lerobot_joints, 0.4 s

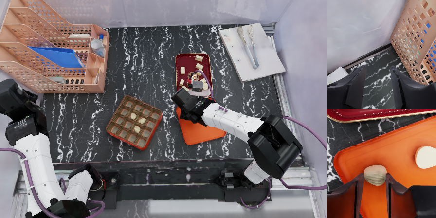R joints 44 101 59 -29 22 46, 279 -92 27, 48 -6 -88, -11 -99 1, 33. L joints 28 60 54 -22 -28 -22, 259 518 245, 47 78 -42, 88 -46 13, 40. Camera -10 23 894, 34 0 -94, -1 -100 -1
{"right_j1.pos": 44.1, "right_j2.pos": 100.5, "right_j3.pos": 58.6, "right_j4.pos": -29.0, "right_j5.pos": 21.6, "right_j6.pos": 46.5, "right_grip.pos": 36, "left_j1.pos": 28.0, "left_j2.pos": 60.3, "left_j3.pos": 54.4, "left_j4.pos": -22.1, "left_j5.pos": -27.9, "left_j6.pos": -22.2, "left_grip.pos": 43}

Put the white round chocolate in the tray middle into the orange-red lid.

{"right_j1.pos": 44.2, "right_j2.pos": 101.1, "right_j3.pos": 58.5, "right_j4.pos": -28.7, "right_j5.pos": 21.9, "right_j6.pos": 46.7, "right_grip.pos": 24, "left_j1.pos": 28.0, "left_j2.pos": 60.3, "left_j3.pos": 54.4, "left_j4.pos": -22.1, "left_j5.pos": -27.9, "left_j6.pos": -22.2, "left_grip.pos": 44}
